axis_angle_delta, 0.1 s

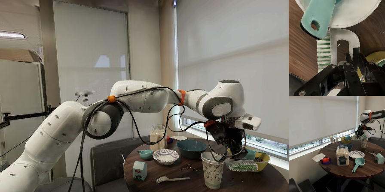R 777 -213 102, 26 8 -96, 51 83 21, 17. Camera 167 -568 416, 45 89 -5, 89 -45 -4

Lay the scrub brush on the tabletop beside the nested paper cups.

position: -0.8 -2.1 -0.6; rotation: 0.99 0.04 -0.13 7.0; gripper: 0.0
